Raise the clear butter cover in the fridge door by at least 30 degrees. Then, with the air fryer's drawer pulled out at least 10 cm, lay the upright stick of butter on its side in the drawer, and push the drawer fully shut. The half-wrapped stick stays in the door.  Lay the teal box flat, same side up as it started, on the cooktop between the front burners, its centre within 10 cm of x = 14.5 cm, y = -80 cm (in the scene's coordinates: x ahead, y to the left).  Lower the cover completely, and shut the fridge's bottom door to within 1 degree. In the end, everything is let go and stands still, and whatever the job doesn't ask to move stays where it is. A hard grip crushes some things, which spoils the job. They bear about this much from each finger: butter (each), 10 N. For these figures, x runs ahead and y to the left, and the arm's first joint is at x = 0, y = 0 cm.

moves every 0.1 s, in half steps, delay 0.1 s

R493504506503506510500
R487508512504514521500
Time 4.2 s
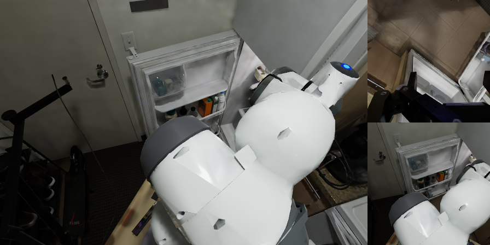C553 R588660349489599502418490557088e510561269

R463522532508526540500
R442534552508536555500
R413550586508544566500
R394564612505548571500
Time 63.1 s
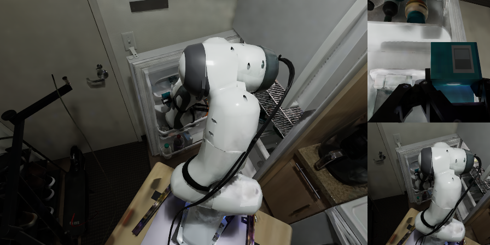C553 R480695436470580552413500450052e524567339

R508478486
R507478488
R508480490
R507484492
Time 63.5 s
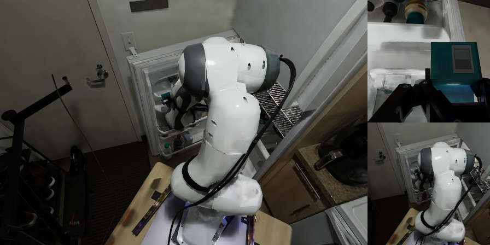C553 R480693435470580552413500451052e524566337

R504490495
R502496496
hold
R497504501
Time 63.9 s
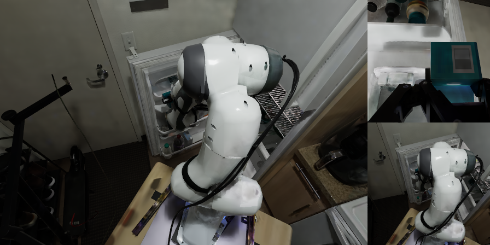C553 R481691434471580553412500452052e524565335

R498504504
R498504506
R498504506
R498504506
R498504506
R498504506
R498504506
R498504506
R498502506
R498500506
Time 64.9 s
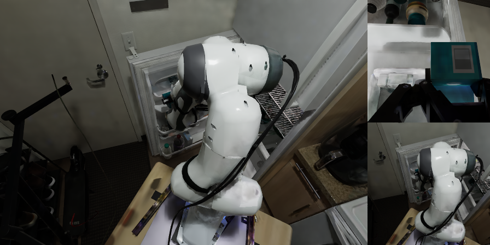C553 R481692434471580552412500452052e524565335

R498498506
hold
hold
hold
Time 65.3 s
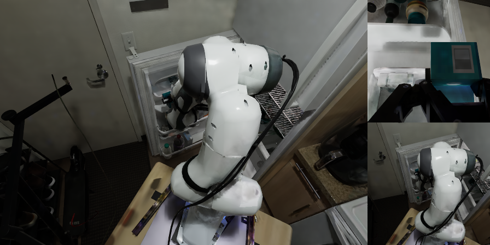C553 R481692434471580553412500452052e524565335

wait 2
R512502492498510504500
R526502485495522507500
R564504470491544511500
R597506453488560514500
R643506435486570514500
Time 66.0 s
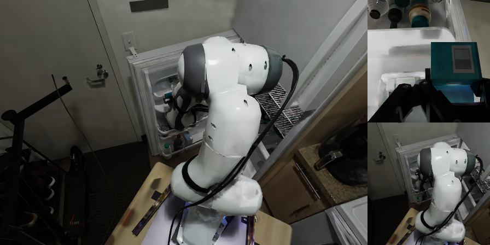C553 R486693434474581553408496462052e524565335

R675502420487576512500
R699498415487576510500
R709498412488574508500
R709500410490570504500
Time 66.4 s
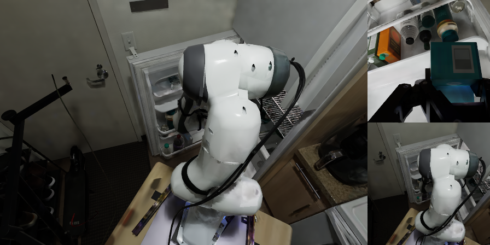C553 R509697427488584553401488495052e525563330

R707504410488568502500
R701508405488566502500
R695510402487564499500
R693510397486564498500
